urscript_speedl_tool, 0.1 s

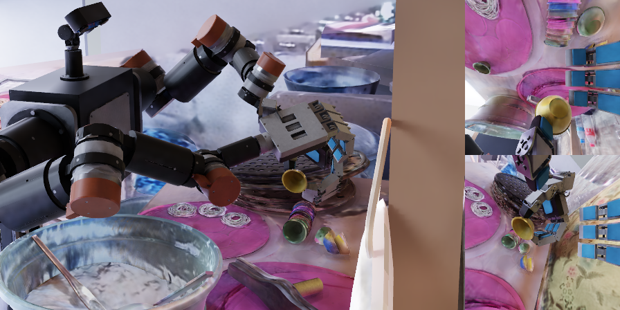R 155 525 1683, 5 74 67, -99 -6 14, 72, tips -101 -54 142, -121 -143 145, -94 -160 142, -65 -174 139. L 158 632 1727, -60 55 -58, 71 70 -7, 36, tips -101 63 137, -101 118 136, -69 125 130, -41 137 124. Camera 825, 0 32 95, 100 0 0

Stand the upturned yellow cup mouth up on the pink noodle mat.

speedl(in_tool([-0.001, -0.001, -0.004, 0.02, 0.02, -0.01]), a=5) # right
rq_move(125) # right
set_thumb([0.000, 0.000, 0.000]) # right
set_index([0.000, 0.000, 0.000]) # right
set_middle([0.000, 0.000, 0.000]) # right
set_ring([0.000, 0.000, 0.000]) # right
speedl(in_tool([-0.016, -0.055, -0.037, 0.65, -0.49, -0.47]), a=5) # left
rq_move(192) # left
set_thumb([0.000, 0.000, 0.000]) # left
set_index([0.000, 0.000, 0.000]) # left
set_middle([0.000, 0.000, 0.000]) # left
set_ring([0.000, 0.000, 0.000]) # left
